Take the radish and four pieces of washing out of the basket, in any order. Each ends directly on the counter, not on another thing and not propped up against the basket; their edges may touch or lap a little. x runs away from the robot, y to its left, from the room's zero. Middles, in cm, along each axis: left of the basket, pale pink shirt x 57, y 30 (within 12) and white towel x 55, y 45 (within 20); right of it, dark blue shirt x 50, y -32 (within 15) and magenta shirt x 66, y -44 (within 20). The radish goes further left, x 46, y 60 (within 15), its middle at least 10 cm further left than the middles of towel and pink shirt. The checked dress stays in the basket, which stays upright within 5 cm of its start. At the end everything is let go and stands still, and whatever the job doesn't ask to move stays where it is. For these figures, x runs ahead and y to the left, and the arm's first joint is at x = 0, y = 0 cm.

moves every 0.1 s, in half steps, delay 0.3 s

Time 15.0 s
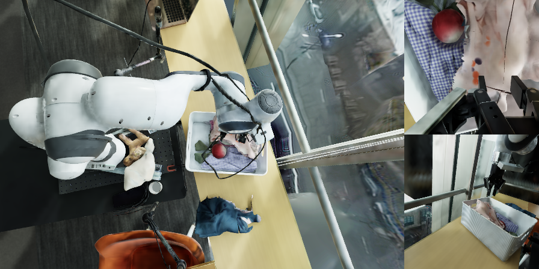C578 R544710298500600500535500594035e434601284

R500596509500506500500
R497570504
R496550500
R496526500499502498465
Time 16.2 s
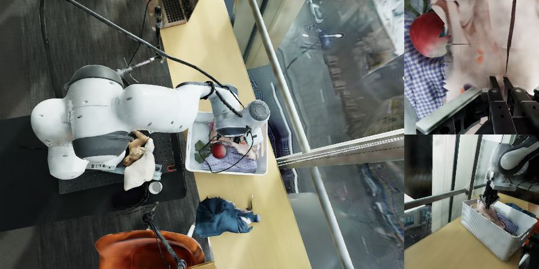C578 R543732301501600500541499591009e441607285

R496502497
R496502497
R496502497
hold
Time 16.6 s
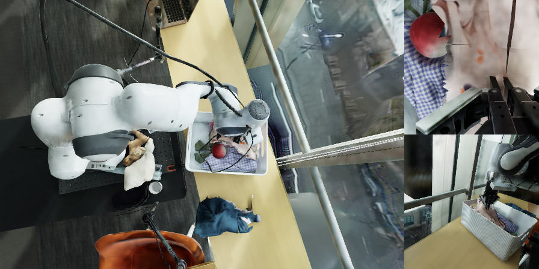C578 R543732301501600500541500591009e441607285

hold
hold
hold
hold
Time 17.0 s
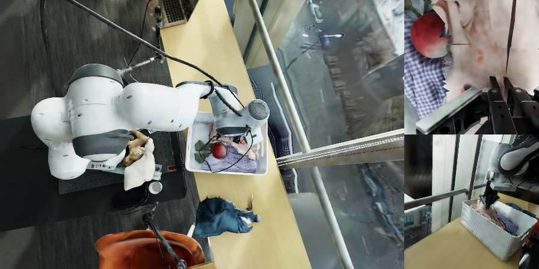C578 R543732300500600499541500591009e441607285

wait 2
R500476500
R498452501
R496408502
R494366501500498500491
R488326504500494500491
R485304506500490500491
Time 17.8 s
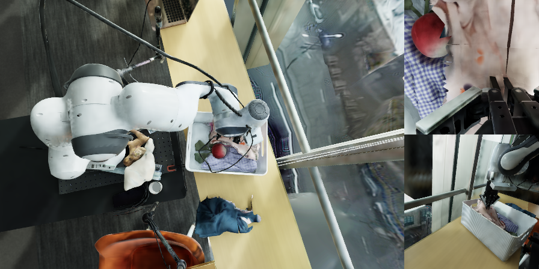C578 R543730300500600499541500591009e439605285

R474300519502482499491
R467304531503474501491
R460330569501468502491
R458356604501466502491
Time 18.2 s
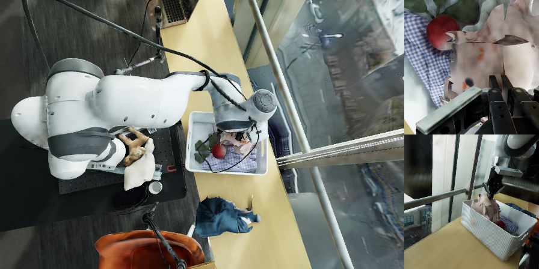C578 R542707300501600499539501592009e431599284

R465400642501466502491
R469434662501468502491
R477470667501470502491
R483492666500472500491
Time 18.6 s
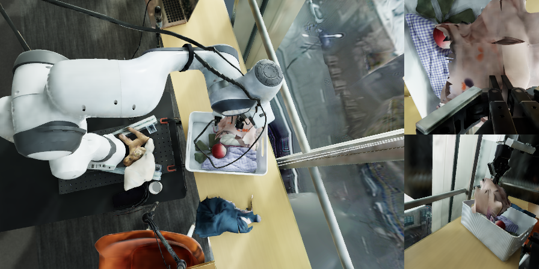C578 R536687310501600499528500596009e422594285

R486528655498474501491
R489556644498474501491
R495594616497474499491
R501620595498476496491
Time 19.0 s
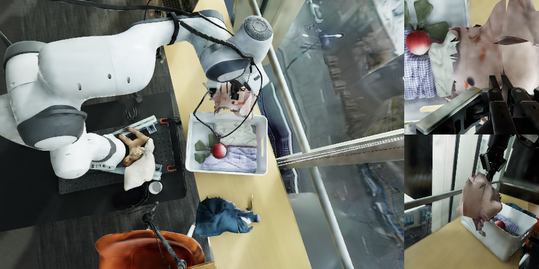C578 R529684338500600501511499599009e422594291

R502642567500476496491
R499652548502478495491
R499650532502480495491
R501644522502482495491
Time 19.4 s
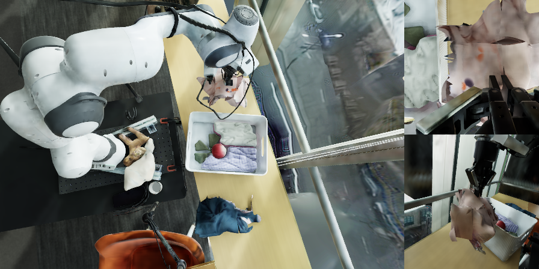C578 R525702354498600500499500600009e427599297

R507622517502486495491
R510606515502490495491
R516584512502492495491
R517570511502494495491
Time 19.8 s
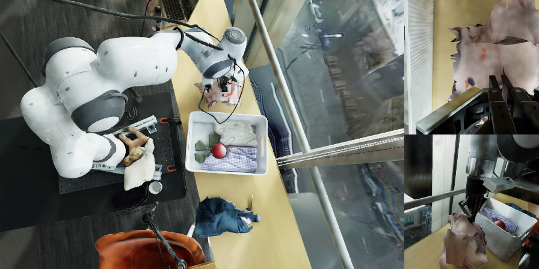C578 R522725357498600499493501600009e434604300

R519554510502494495491
R522542511502494495491
R522522511501496493527
R522506511501496493527
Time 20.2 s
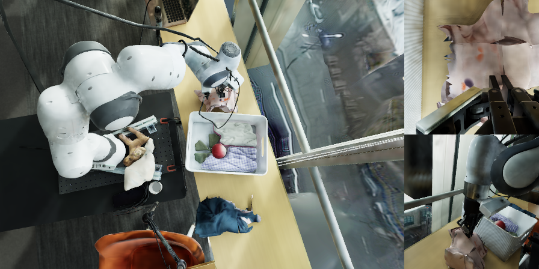C578 R521741357498600499491500600009e439610302

R521494514501496493525
R520492512502496495515
R520492512502496495505
R519492510502496495500
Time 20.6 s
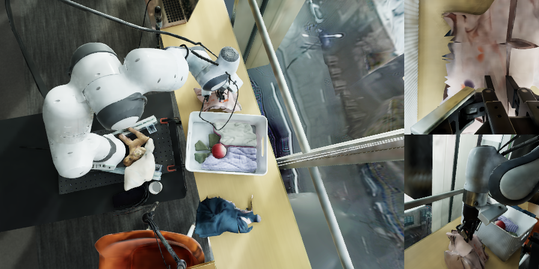C578 R521746357498600500491500600025e441613303

R516494509
R513496507
R507498505
R505500504
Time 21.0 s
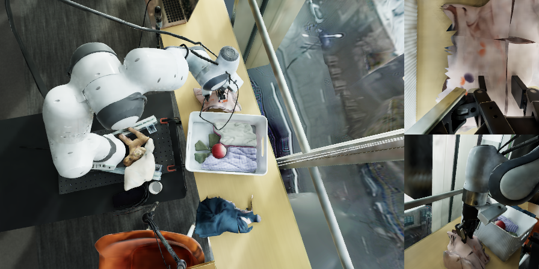C578 R523745357499600500490500600036e441613303

hold
hold
hold
hold
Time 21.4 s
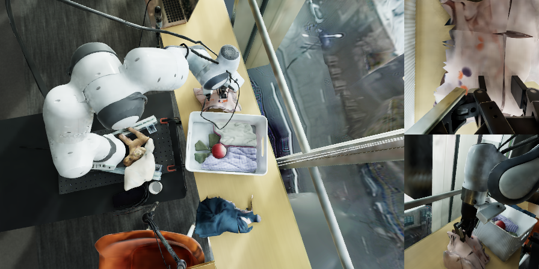C578 R524744358501600500489500599036e441613304

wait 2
R500474496
R501450490
R505406475500502500500
R501366456
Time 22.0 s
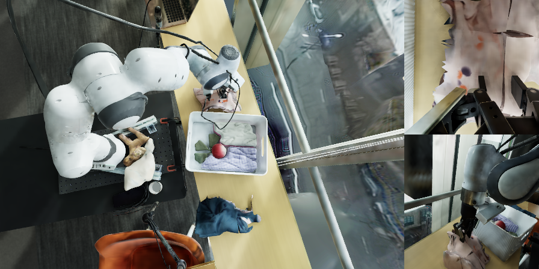C578 R524745359501600500489500599036e441613304

R501336434500506504500
R500320420501508506500
R499322410504510507500
R498330403504510507500
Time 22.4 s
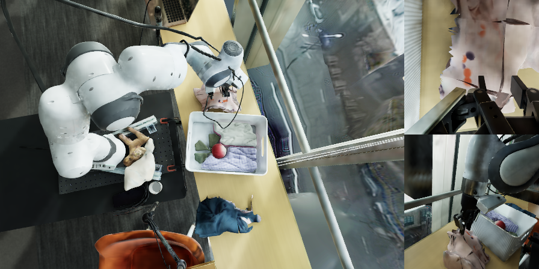C578 R528734357503600500489500599036e438609301

R500352391504512507500
R505370379506514506500
R511432365506516506500
R515488355507518508500
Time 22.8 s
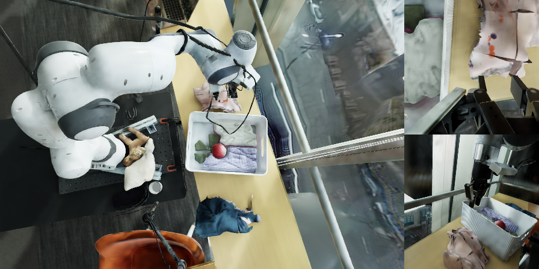C578 R533705341504600500494500600036e429599293

R512560366507518508500
R506612381507518510500
R505634413507516505500
R508640434508514502500
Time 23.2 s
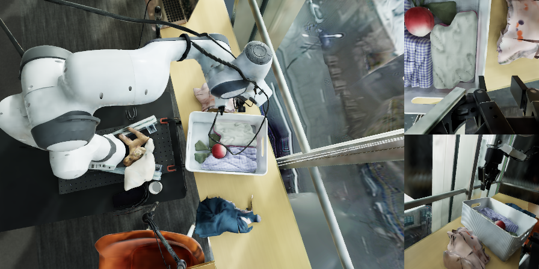C578 R538697322504600501501499600036e426596288

R503612464508510502500
R499584482507506501500
R495544496507504501500
R493516504506502499500
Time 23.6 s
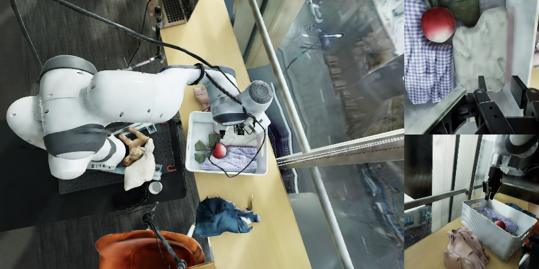C578 R540715307501600501509498600036e432600285

R491500505504502500500
R490496503
R490496503
R490496503
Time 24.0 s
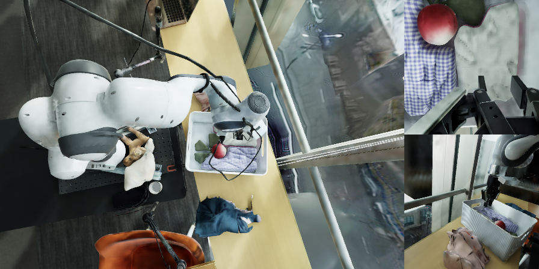C578 R541724305501600502510498600036e436603285

R490496503
R491496500
R490496499
R494496497
R496496497
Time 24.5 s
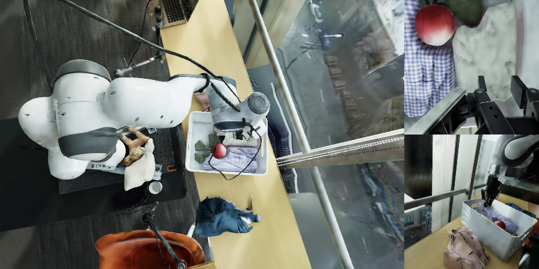C578 R540724305501600503510496599036e436603285

hold
hold
hold
hold
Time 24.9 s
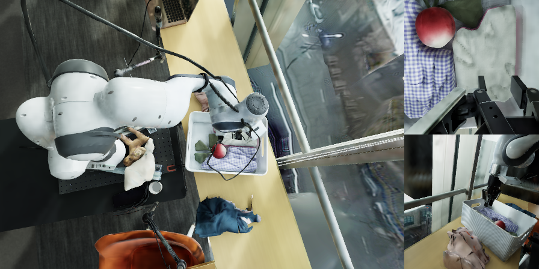C578 R540723305501600504511496599036e435602285

hold
R496528497498498501500
R491554496496494500500
R488594495494492501500
R489626492491490500500
R496626493491492500500
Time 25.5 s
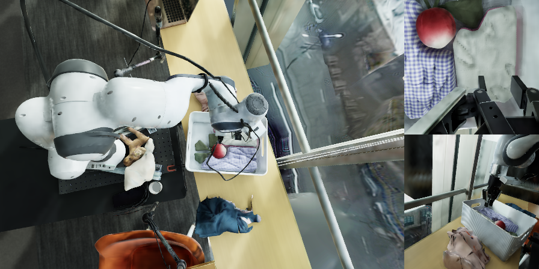C578 R539725305501600504510496599036e436603285

R504616495493494499500
R507588496493496499500
R507564496495496498500
R507538496495496498464
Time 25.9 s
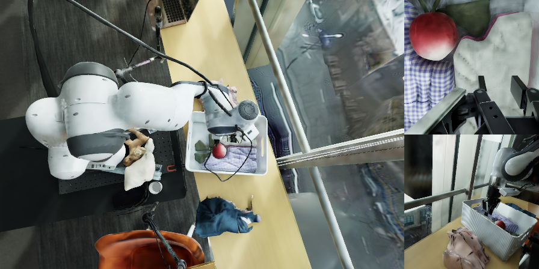C578 R536741304500600503507497600036e440606285

R509520495493496499464
R509510495493496499468
R508508498493496499478
R507508501496498500489
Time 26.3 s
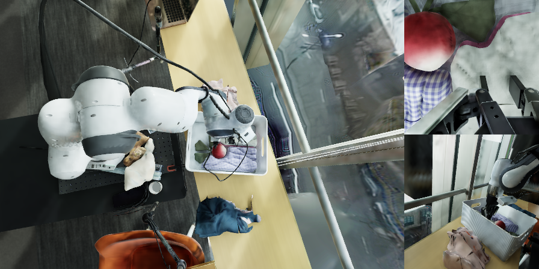C578 R535748304500600503507497600027e444610286

R506508499496498500491
R506508499496498500491
R506508499496500500491
R506508499
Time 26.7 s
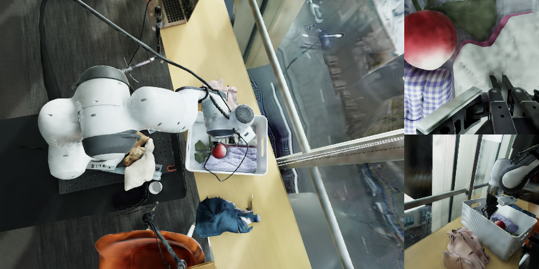C578 R536748304501600502506498600009e444610286

R506506499
R506506499
R504504500
R502504499
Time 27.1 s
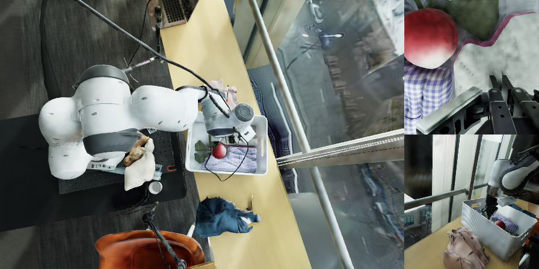C578 R536749304501600500505500600009e444611287

hold
hold
hold
hold
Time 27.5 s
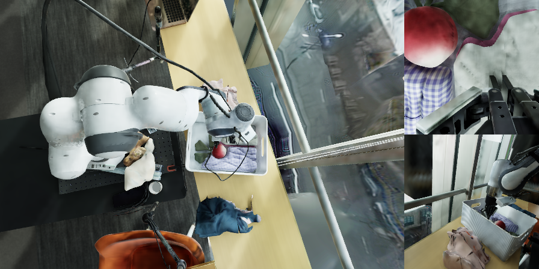C578 R537749304501600500506500600009e444611287

R497476499
R496452500
R491408500
R484366500502498499491
R470328503503498496491
R454302504503496496491
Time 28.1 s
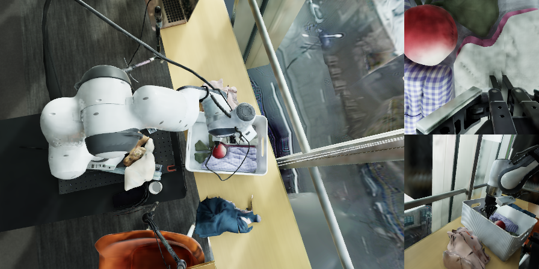C578 R538747304501600500506500600009e443609287

R433296511504496495491
R416300518505494493491
R403312534509492491491
R392324549509492488491
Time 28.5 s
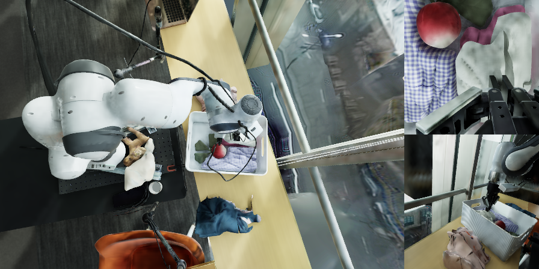C578 R539727304503600500506500600009e435603286

R392352583511492487491
R395380613511492487491
R410428644511492487491
R425468661509492488491
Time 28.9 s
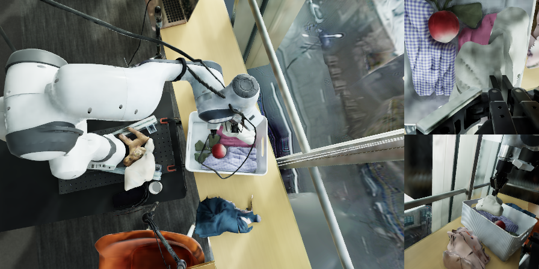C578 R531698310510599502503498600009e417592284

R445502668509494488491
R463522668509496488491
R475532664507496487491
R483536662505496488491
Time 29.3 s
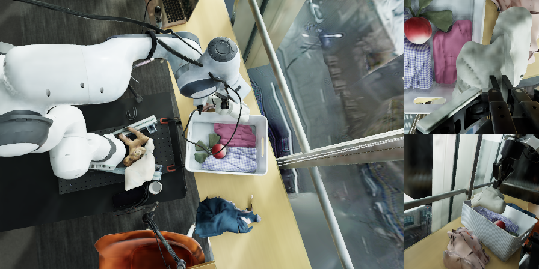C578 R522689334516599506498494600009e407588286

R486536664504496486491
R491536669507496487491
R493542668507494487491
R494550667507494487491
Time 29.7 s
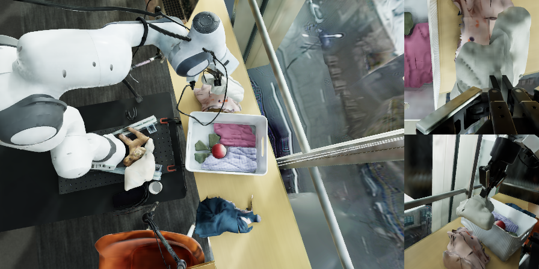C578 R518694355520598508496493600009e410590291

R498572656508494485491
R499590646508494485491
R502616622509494486491
R508632600507494487491
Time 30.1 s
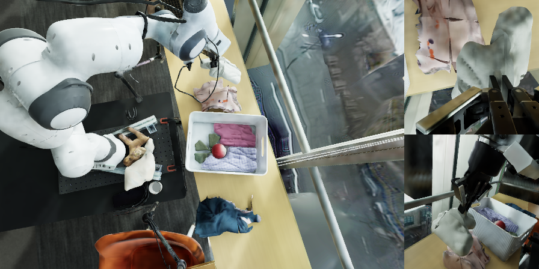C578 R516702380526596510493492599009e418595299

R513638570506496490491
R516638551507496492491
R515620533505498493491
R514602522506498494491
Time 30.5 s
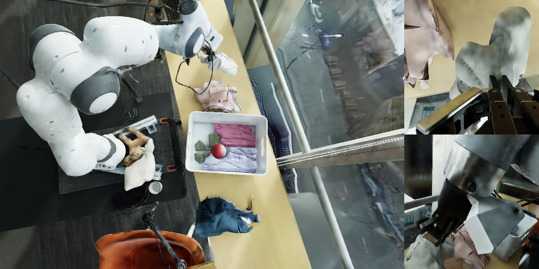C578 R514725398532594512490490599009e429606311

R511580517504498495491
R509562516504498495491
R507546517504498495491
R504534516505500497491
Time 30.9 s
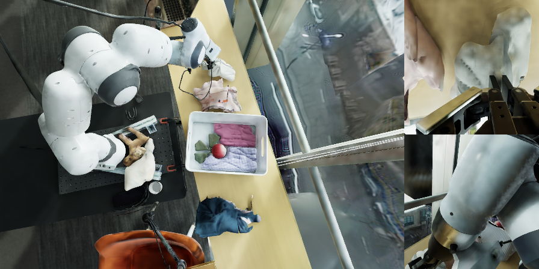C578 R515746400533594513489490599009e435617320

R504514516507500496527
R505498513505500497527
R504488512505498497525
R501482511505498497515
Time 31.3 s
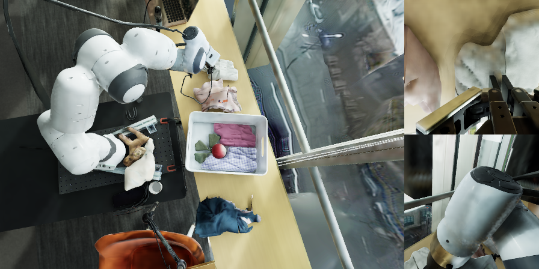C578 R516755401533594512489491599010e437623323

R500480509505498497505
R499480507
R497484504
R497486499
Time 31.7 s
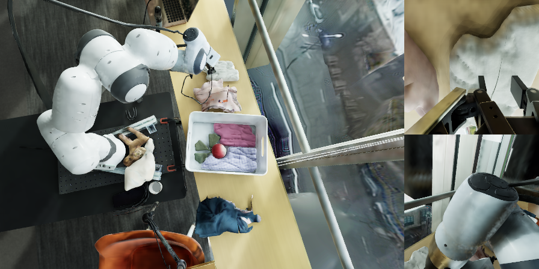C578 R516756401533593513489490599036e438624324

R496488497
R495490496
R494494494
R493498492
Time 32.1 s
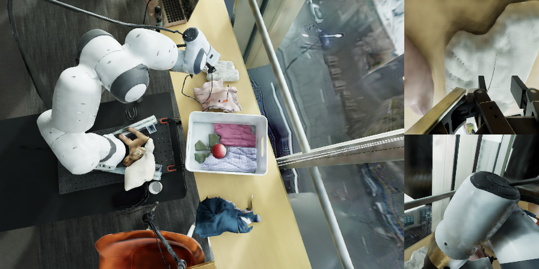C578 R517754403534593515489488599036e438624324

R493500492
R494500494
hold
hold
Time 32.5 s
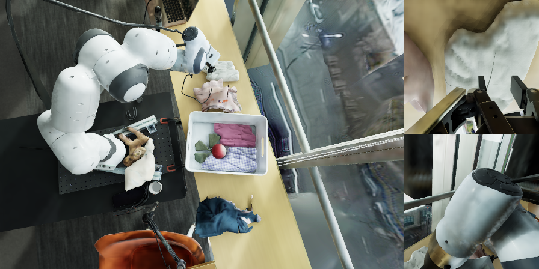C578 R516753402534593515489488599036e437623324

hold
hold
hold
R503478496
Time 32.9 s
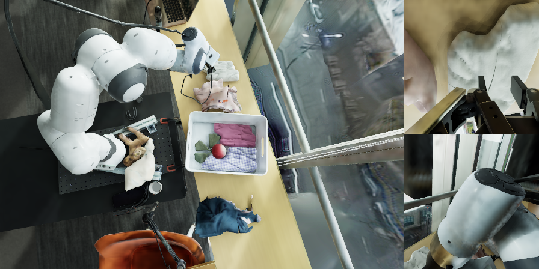C578 R516753402534593515489488599036e437622323

R504456491
R509424466498502505500
R511400440498502508500
R513388402494504514500
R511384378492504518500
R507396357492504523500
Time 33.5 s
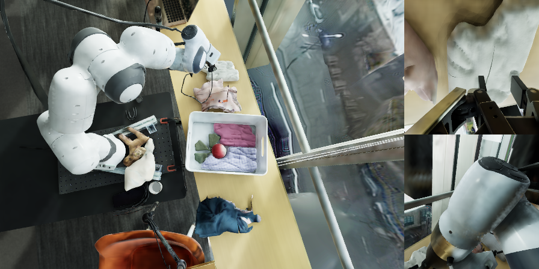C578 R518745400535592516490487599036e436617319

R503408350492502523500
R502428344493502524500
R501444342494500523500
R504460343494500523500
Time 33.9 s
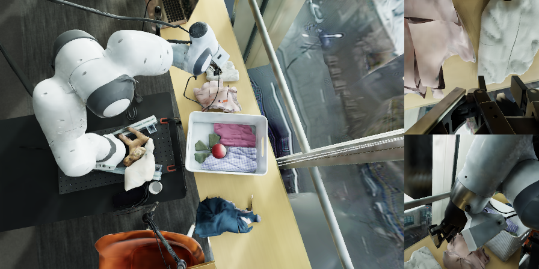C578 R524731384531594512494489599036e433608308

R504468343494500523500
R506470347496500522500
R508468350497500524500
R510470354497502524500
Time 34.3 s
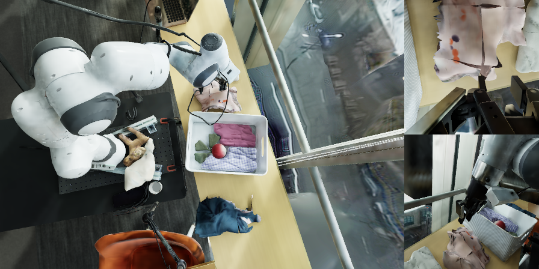C578 R528721355522597507499493600036e429600295

R513474355497502524500
R519496358499502523500
R525516361499502523500
R526544388500500521500
